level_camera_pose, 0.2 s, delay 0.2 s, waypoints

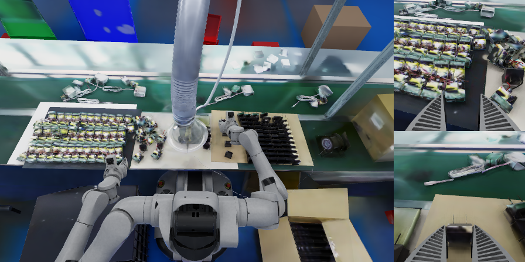R 197 1211 859, -6 68 73, 100 1 8, 41. L -397 1167 554, -17 68 72, 98 2 22, 56. Camera 1245, 2 84 54, 100 -2 0
R549803465494568573600501508041 L401792389483568572598502522056

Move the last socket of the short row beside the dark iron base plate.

R550803465495567574600500507034 L399794388482569570597501524057
